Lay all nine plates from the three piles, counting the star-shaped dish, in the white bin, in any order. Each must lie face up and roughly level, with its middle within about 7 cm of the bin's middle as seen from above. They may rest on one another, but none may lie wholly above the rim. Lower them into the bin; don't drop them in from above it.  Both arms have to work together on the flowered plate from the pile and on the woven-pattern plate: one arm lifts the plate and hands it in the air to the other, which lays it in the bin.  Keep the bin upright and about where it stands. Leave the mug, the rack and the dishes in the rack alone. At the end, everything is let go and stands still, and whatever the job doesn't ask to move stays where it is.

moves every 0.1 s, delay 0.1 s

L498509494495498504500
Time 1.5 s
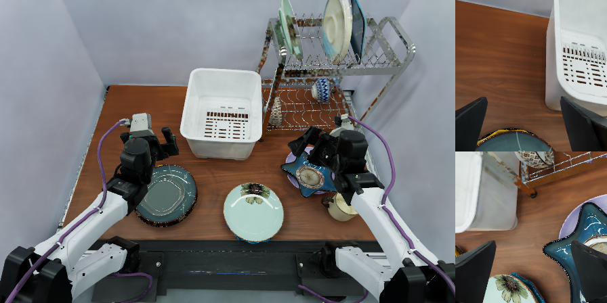C558 R564674362475545585587549500089 L451670369501527596598479505088

L496518487489496509500
L501524477484497515490
L506524470481498519490
L513518465480500523483
L517513463480501526490
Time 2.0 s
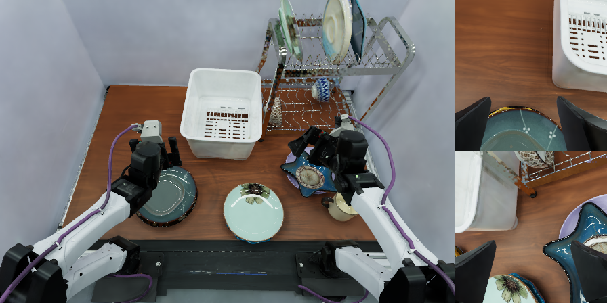C558 R564674362475545585587549500089 L454679362499542591599491505078

L517514460481502530484
L514519456480502533490
L508520454482502534483
L505518454485503534489
L505514456488504534483
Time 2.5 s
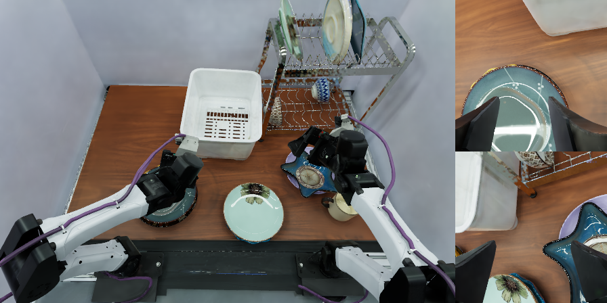C558 R564674362475545585587549500089 L467687346493562578596525489055

L507512457490506534490
L508509463494506531486
L508506468497507527492
L500504478500505521488
L495502486502503517493
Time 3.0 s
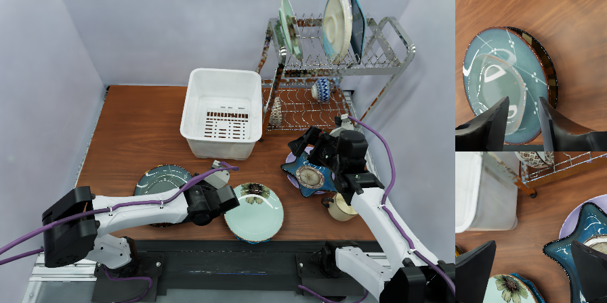C558 R564674362475545585587549500089 L476696330481569570578554468035

L492497496504500511495
L493492501505499507500
L494489504505499505500
L496488505506499504500
L496488505506499503500
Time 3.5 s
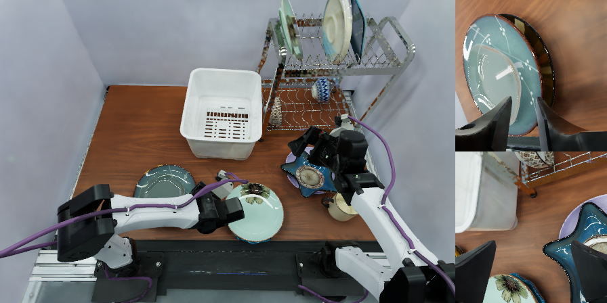C558 R564674362475545585587549500089 L475698326476569569572560465030

L497488505506499503500
L498490504505499502500
L498493503503500502500
L498497501
hold
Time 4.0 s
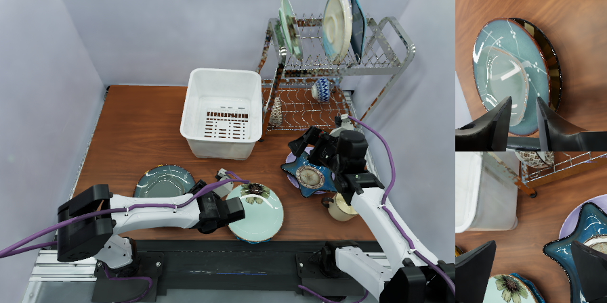C558 R564674362475545585587549500089 L474695327474565572571563469030

hold
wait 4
L499507501500500499500
L498512503500501498500
L492518504
L484523504
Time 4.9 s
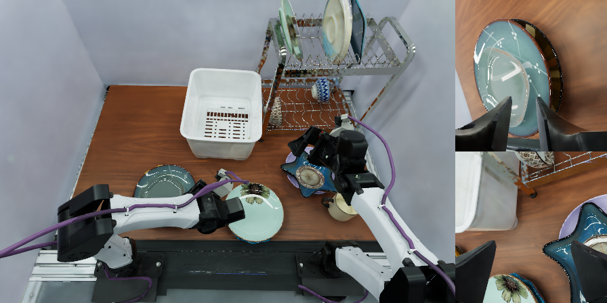C558 R564674362475545585587549500089 L474696328474564572571563469030

L482521505
L483517506500500498500
L488511506
L490508505500500498500
L494505504
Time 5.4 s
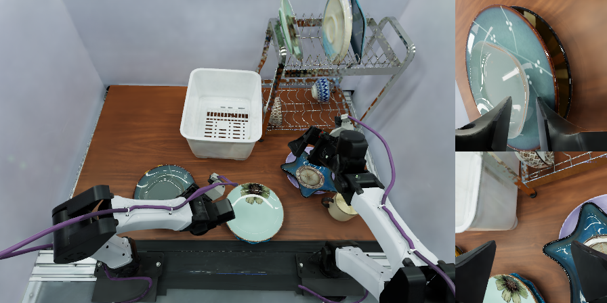C558 R564674362475545585587549500089 L467703329473564572569565469030

L496504502
L497504501500500498471
L497504500500500498471
L497504500499500498481
L497502500
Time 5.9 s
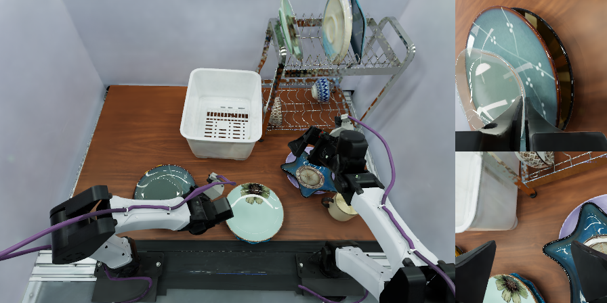C558 R564674362475546585587549500089 L467704329473564572570565469003

L497501500
hold
hold
L500502499
L499497497496501499498
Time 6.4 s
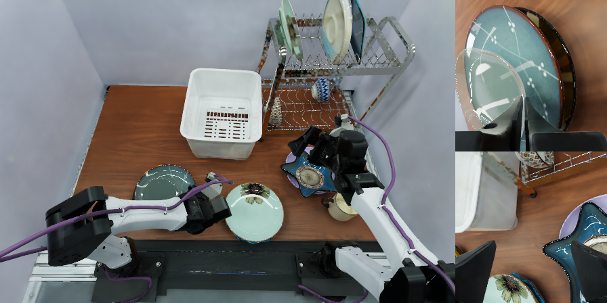C558 R564674362475546585587549500089 L466704330474564572571564469003

L497492495494501498498
L498481496494501494498
L499472498495500491498
L501471500496500491498
L505473502497500491498
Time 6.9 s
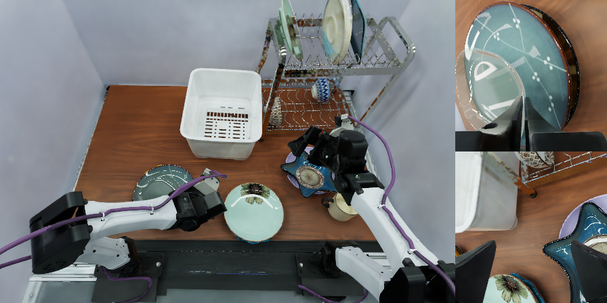C558 R564674362475546585587549500089 L465700329479569569575556466003

L505483501498500495498
L504491500498500498498
L503495500
L504495500
L504495501
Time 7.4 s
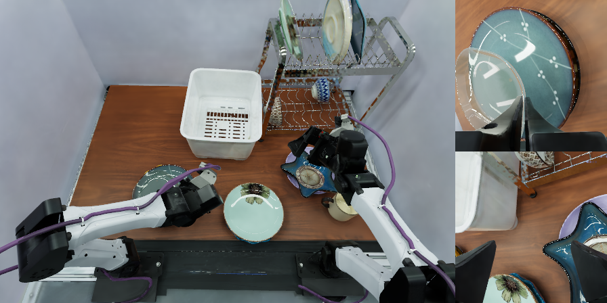C558 R564674362475546585587549500089 L465696329483572568579551465003

L504494502
L505495502
L503497501
hold
L499502499
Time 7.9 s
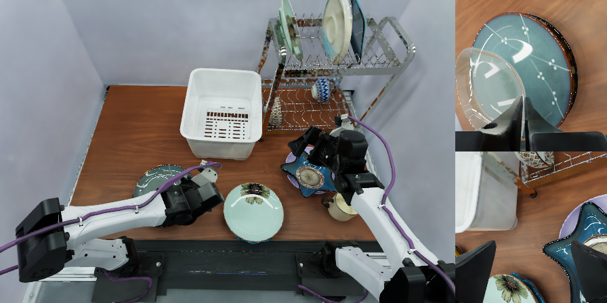C558 R564674362475546585587549500089 L467694329484572568579550466003

L499502500
hold
hold
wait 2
R494499500504496495500 L501488503498505504498
R489499500507492490500 L501475506497510508498
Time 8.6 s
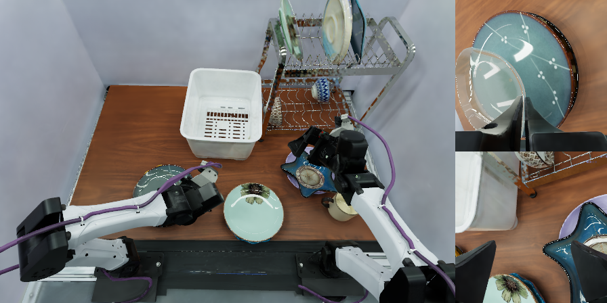C558 R564674362475546585587549500089 L466694329483572567579551465003

R475502496511485485494 L510454517497516508498
R463504492514479481494 L517440525498520507498
R456504489518475479491 L524434535498524506498
R455502488520474478495 L527436540497528506498
R455500488522475478492 L532447548496531507498
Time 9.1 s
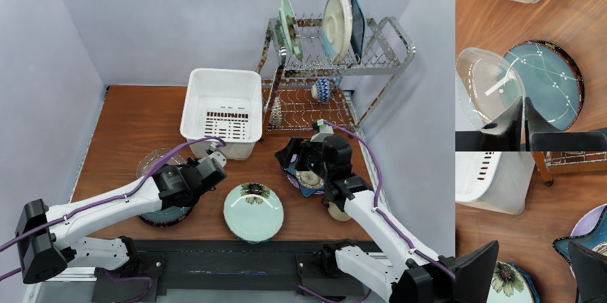C558 R552679358462545581591533525080 L473674338492572569571553453003

R455499489523475479495 L536457553494534507498
R455499488524475479492 L541470559494537506498
R456501488524475479495 L545478563494539504498
R455504486525476480492 L546488565495541502498
R454505485525476480495 L548492567496542499498
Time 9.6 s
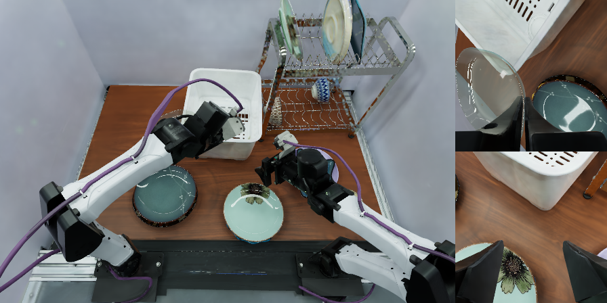C558 R533682350443540572579503561070 L484660361510577563548552429003

R455505483526476481492 L548495567499542496498
R455503483526476482495 L548495566501542494498
R455503481527476484492 L545496562505541492498
R454504479527476484495 L543495560507540491498
R454505477528476485492 L538496553510535490498
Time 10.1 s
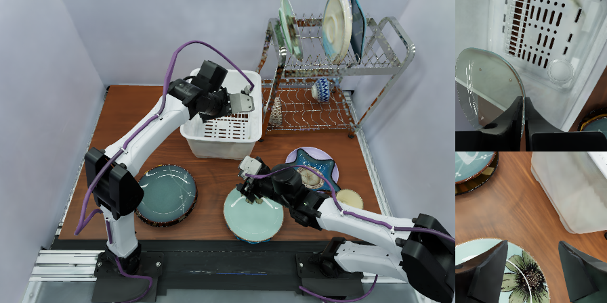C558 R514687340429539558550470581059 L496662389534579551516548414003

R454505476529476485495 L535493551512531489498
R454503475530477487492 L529502535510524490498
R454501475530477488495 L526507526508519490498
R453499475531477490492 L521517514505513491498
R451496475532477492495 L519526509502510492498
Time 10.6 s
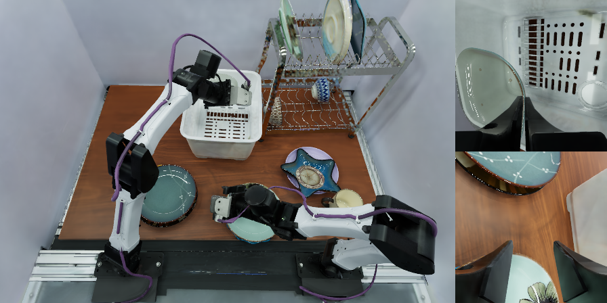C558 R498696327420543542510441580048 L502668404550575543497552414003

R447492474532477494491 L515537506499507493498
R444490473532477496494 L514539506498505493498
R445491473529478498491 L513538508500504493498
R448495474526480499495 L513537509501504493498
R459497483520486500493 L512537507502504493498
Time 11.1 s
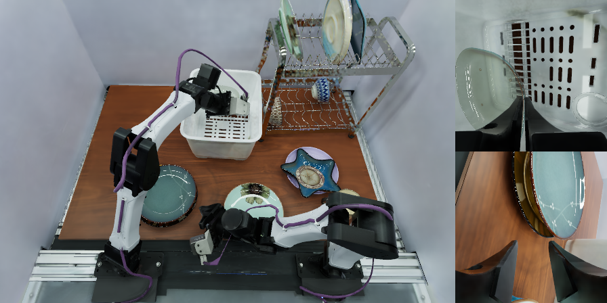C558 R482703314415545528476421556036 L503684405553576537495547412003

R468496491515491502500 L512537505502504493498
R478490499510496504500 L511534504502503494498
R483485503507498506500 L512529504503503494498
R486483502505499506500 L512521504504503494498
R487483502503500506500 L512516504504503494498
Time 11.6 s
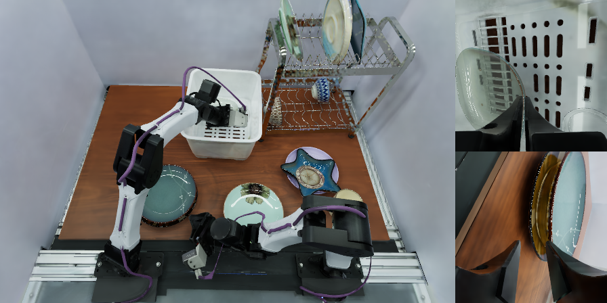C558 R476706310415546524466416542031 L503700404553578535494544410003

R488485502502500506500 L511513503503503494498
R488485501502500506500 L511512502502503494498
R489487501502500505500 L510509501502503495498
R493492501501500503500 L510505500501503495498
R497498500 L510501500502503495528
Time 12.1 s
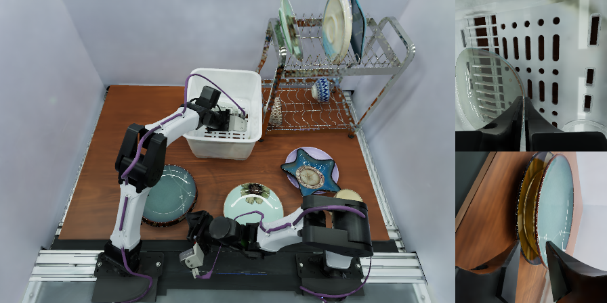C558 R473702311412541525470413540031 L503706405553577535495545411003

L510498500502503494528
R501502499 L510498500502503495525
R501502499 L509500498501503495500
L507500497500503496500
L505500497500502497500
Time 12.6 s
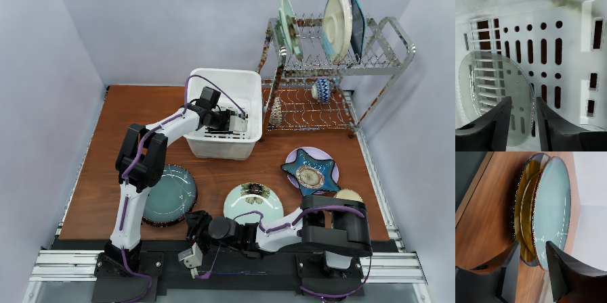C558 R472702311412541525471413540031 L504706405555576536495546411030

L504498498
L500500498499500500500
L497503497498500502500
L496504498
L497503497
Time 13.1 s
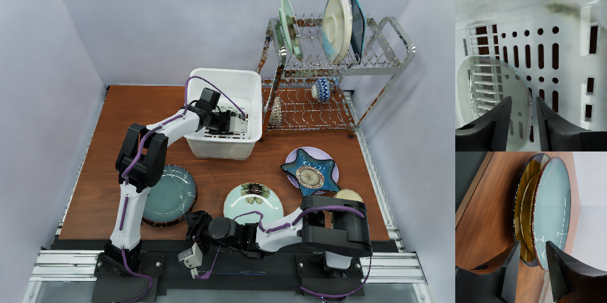C558 R472702310412541525471413540031 L505706405557574535494546411030

L497503497
L497503497
L496503498
L496503498
L497503498
L498502499
hold
L499500502
L499499503
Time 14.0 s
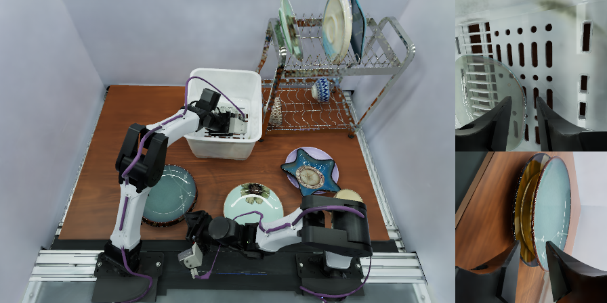C558 R472702310412541525471413540031 L505707403556576533494544410030

L500498503
L500498503
L500499503
L500500502
L499500501
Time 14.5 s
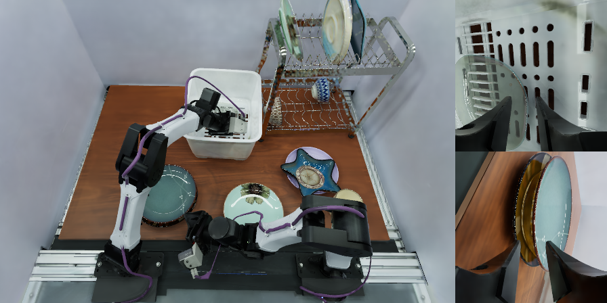C558 R472702310412541525470413540031 L505707404556576533494544411030

hold
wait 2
R493501500 L499491494499499500500
R486503501 L498483488
R481504502 L496475481496499501500
R478505504 L494466476494499500500
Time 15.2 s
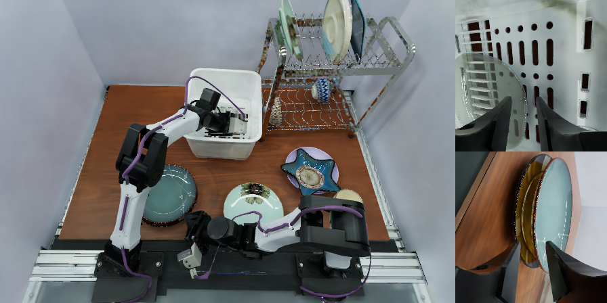C558 R471703310412541525470413540031 L504707403555577533493543410030

R482504508 L482446479494496499500
R485504511 L472428485494494497500
R487504515 L460414485496493497500
R488505517 L452409481497492497500
R491503515 L447414466496494498500
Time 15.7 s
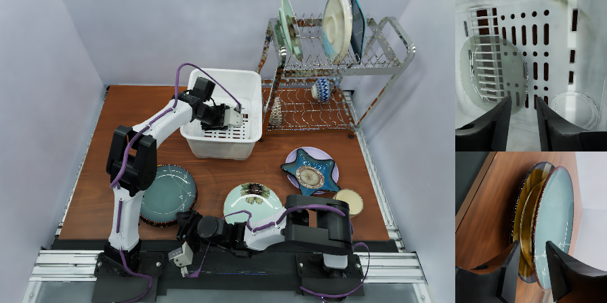C558 R465705312413542525470413539031 L496692400552580531497538408030

R494501509 L450421453496496498500
R496498503500499502469 L452427447497498498500
R495497502500499502469 L452431445498498498500
R496497502500499502480 L451435446499498498500
R496496503 L450438447500496498500
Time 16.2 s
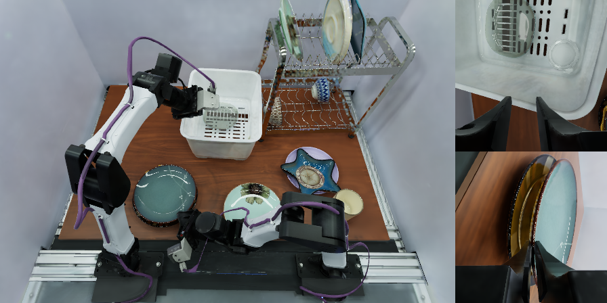C558 R464707315413543526469413539005 L475664389549579537506539408030

R497491503499500501500 L457444451502497498500
R499487502499500500500 L464447454504497498500
R498476502 L475458462504499497500
R498466501500500502496 L483468469503500497500
R498461501 L493481479501501497500
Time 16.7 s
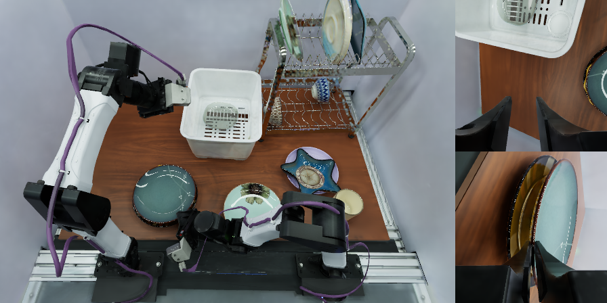C558 R464707315414544525467414539005 L458644377545577545513545411030

R496457502501500505496 L499490485500502497500
R494459503501501507496 L503494489500502497500
R492461504502501509496 L504494490500502497500
R491462504502501510496 L504494491500502497500
R491463505502501510496 L504494491500502497500
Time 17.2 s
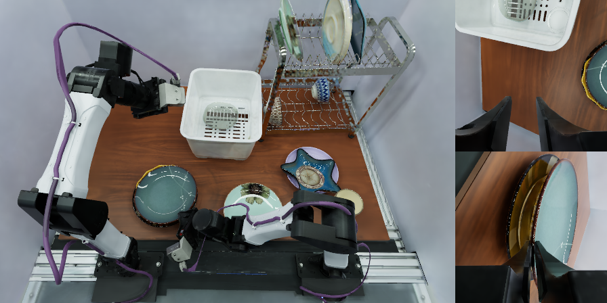C558 R465705314416549523462417541005 L456642375545577546513545412030

R491463505502501510496 L503493492501502497500
R491463505502501510496 L502494493
R491464504503501510496 L501496496
R490466504503501510496 L500501498
R489470505504501510496 L500506501
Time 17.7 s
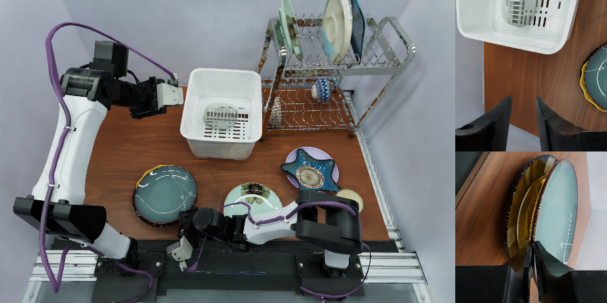C558 R466703314416549523463417542005 L457639372548574546513547412030

R490477504503501508496 L499507502
R494485504503501506496 L500507502
R497493503502501504496 L500506502
R499497502502501502496 L500506502
R500499502 L500505502
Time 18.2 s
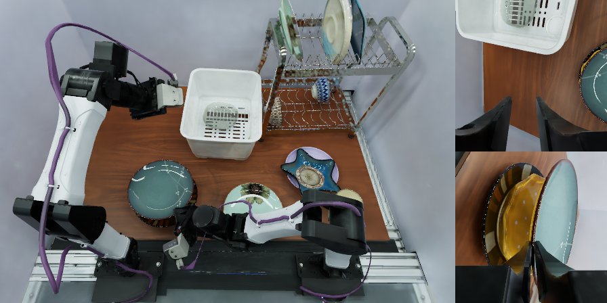C558 R463696315412542524470414541005 L457640372549574546513546412030

L500504502
R501503500 L500502503
R502504499 L500501503
R501504499 L500500502
R501504499
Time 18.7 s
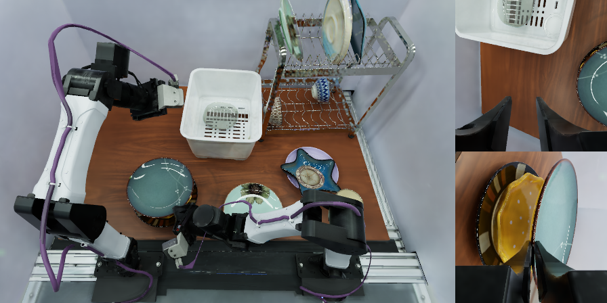C558 R463695315412540525471413540005 L457641372548575545512545411030

R502505499 L499498501
R502504499 L499497501
R501504499 L499497501
R502504499 L499498501
R502504499 L499498501
R502504499 L499498501
R505494505504501497496 L500498500
R507483510508502495496 L500498500
R510461522512505496496 L499498501
R511440533514508498496 L500498501
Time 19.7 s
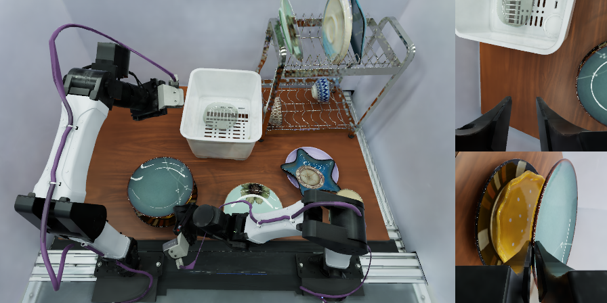C558 R464694316413542526469412537005 L457641372548575544512544411030

R512427549513512502496 L500498500
R514422561511516504496 L499498500
R520436570507519502496 L500498500
R527455573502520499496
R532475574497520497496
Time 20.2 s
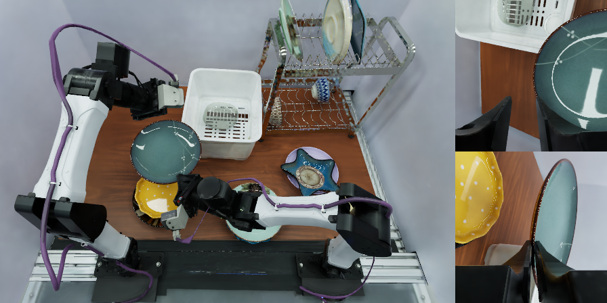C558 R468670335417533545479407529005 L457641373548575545512545411030

R535487573493520496496
R536492572491520497496
R535494572489520498496
R533498572489519500496
R532507572488518499496
